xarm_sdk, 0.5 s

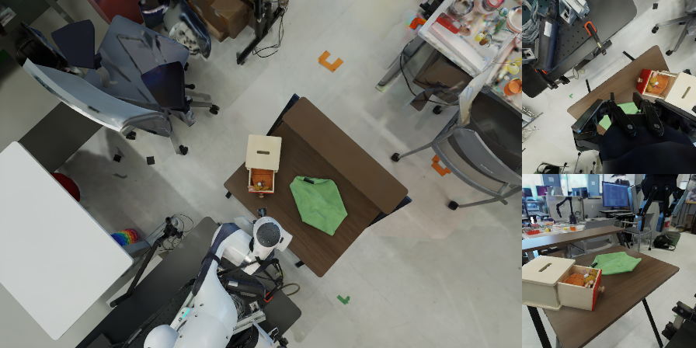R 484 120 255, 0 4 -100, 53 85 3, 48. Camera 511 167 1517, 8 9 -99, 73 -68 0
arm.set_servo_cartesian([483.8, 120.4, 255.4, 178.2, -1.2, 148.0])
arm.set_gripper_position(458)

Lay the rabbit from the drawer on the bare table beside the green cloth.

arm.set_servo_cartesian([605.5, 200.5, 166.8, 180.3, -0.2, 136.0])
arm.set_gripper_position(457)
